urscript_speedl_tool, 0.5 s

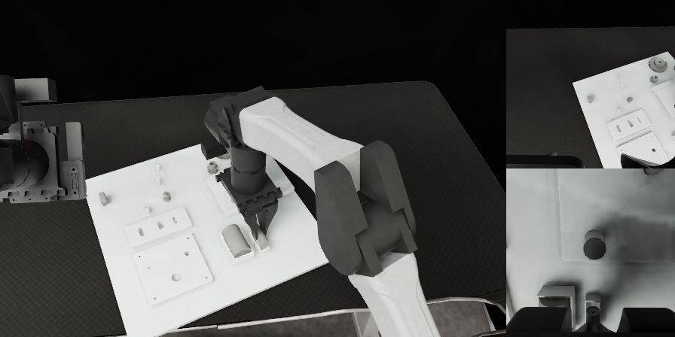R 10 670 491, -1 100 2, 89 0 45, 12. L -283 498 438, -5 68 73, 100 0 6, 74. Camera 711, 0 72 70, 100 0 0

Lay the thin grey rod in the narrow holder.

speedl(in_tool([0.000, -0.002, 0.003, 0.00, 0.00, 0.00]), a=5) # right
rq_move(255) # right
speedl(in_tool([0.000, 0.000, 0.000, 0.00, 0.00, 0.00]), a=5) # left
rq_move(0) # left
